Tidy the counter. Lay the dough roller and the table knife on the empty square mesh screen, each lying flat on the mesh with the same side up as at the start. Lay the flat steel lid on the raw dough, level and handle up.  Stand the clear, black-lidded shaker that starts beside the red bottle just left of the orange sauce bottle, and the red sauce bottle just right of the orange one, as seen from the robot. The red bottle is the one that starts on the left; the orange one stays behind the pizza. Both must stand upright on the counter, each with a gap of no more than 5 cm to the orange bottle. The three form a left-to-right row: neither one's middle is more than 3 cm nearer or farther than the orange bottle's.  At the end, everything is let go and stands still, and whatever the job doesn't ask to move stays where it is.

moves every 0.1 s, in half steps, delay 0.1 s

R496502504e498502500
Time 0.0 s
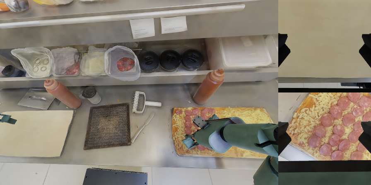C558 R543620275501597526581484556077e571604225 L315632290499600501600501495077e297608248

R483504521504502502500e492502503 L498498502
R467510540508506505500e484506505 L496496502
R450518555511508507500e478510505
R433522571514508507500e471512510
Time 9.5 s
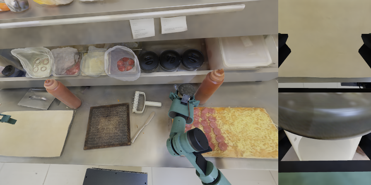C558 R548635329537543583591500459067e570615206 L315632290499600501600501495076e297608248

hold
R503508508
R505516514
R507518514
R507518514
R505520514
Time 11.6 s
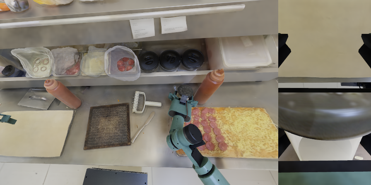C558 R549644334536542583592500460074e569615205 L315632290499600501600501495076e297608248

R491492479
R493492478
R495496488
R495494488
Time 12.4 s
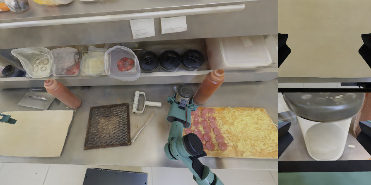C558 R546640326536542583592501460074e569616202 L315632290499600501600501495076e297608248

R493486480
R493486480
R493484482
R495492490
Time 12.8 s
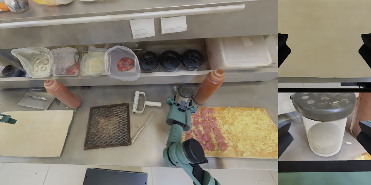C558 R544637322536542583592501460074e569617201 L315632290499600501600501495076e297608248

hold
hold
hold
R498504500498504504500e497500508
R488512497491510521500e486500529
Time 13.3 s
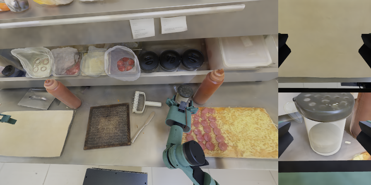C558 R544637321537543582591501459074e568617202 L315632290499600501600501495076e297608248

R467520492482518537500e473496552
R441526484475524550500e461492575
R410520472470522554500e454486587
R391504455463518553500e450478592
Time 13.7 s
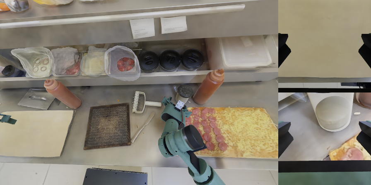C558 R535642318532565569581519445074e562615213 L315632290499600501600501495076e297608248

R384486444463512547500e450474588
R394474443466504538500e455472575
R418470449472500526500e464476559
R452478465483500515500e476484536
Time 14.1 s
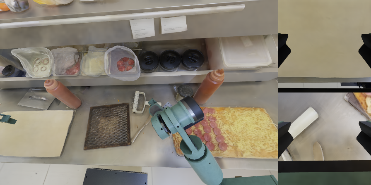C558 R513639306512588546568526432074e553611229 L315632290499600501600501495076e297608248

R481490487494500506500e493494513
hold
hold
hold
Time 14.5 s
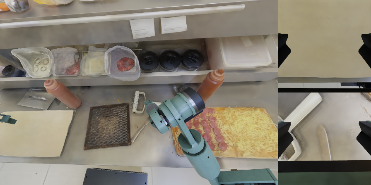C558 R508637303508591542567526431074e550609234 L315632290499600501600501495076e297608248

hold
R484508493492496501500e495494510
R444526470474488504500e478482534
R410534442456480507500e462468555
R405524426446478506500e454458565
R421506429450480503500e456456561
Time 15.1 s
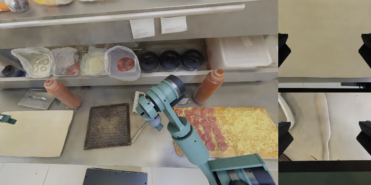C558 R495643294502598519573512433074e546605241 L315632290499600501600501495076e297608248

R453494453470486500500e469468540
R483494485490494501500e489488515
hold
hold
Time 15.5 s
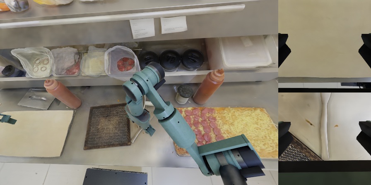C558 R487643286500600500578500438074e540599248 L315632290499600501600501495076e297608248

hold
hold
R500512500500500500489
R498524498500500500488
R498526498500500500479
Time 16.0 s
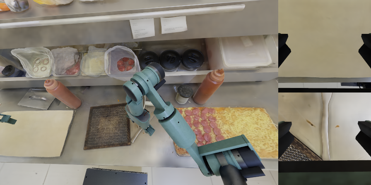C558 R487644286500600500578500437067e540600248 L315632290499600501600501495076e297608248

R498526500500498500489
R500526500500498500489
R500524500500500500495
R500516500
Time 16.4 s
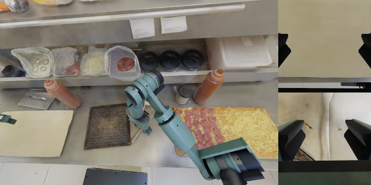C558 R486650286500600500579500438047e541602246 L315632290499600501600501495076e297608248

R500514500
R500518500
R500518500
R500508500500500500491
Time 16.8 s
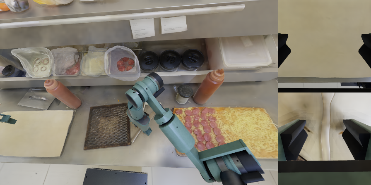C558 R486653286500600500578500438044e541603244 L315632290499600501600501495076e297608248

R500502498500500500491
R500502500500500500485
R500502500500500500493
R500502500500500500488
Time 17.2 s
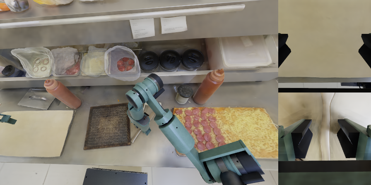C558 R486654286500600500578500438029e541603244 L315632290499600501600501495076e297608248

R500502500500500500493
R500502500500500500487
R500502500500500500492
R500500500500500500483
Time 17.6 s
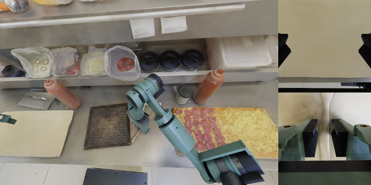C558 R486654286500600500579501438014e541603244 L315632290499600501600501495076e297608248

R500500500500498500488
R500498500500500500490
R500500500500500500490
R500500500500500500490
R500490500
R500480500
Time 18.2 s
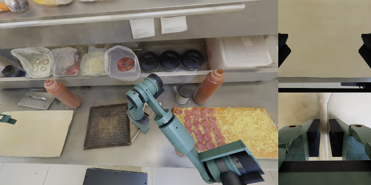C558 R486654286500600500579500438011e541603244 L315632290499600501600501495076e297608248

R500476500
R500476500
R500476500
R500476502
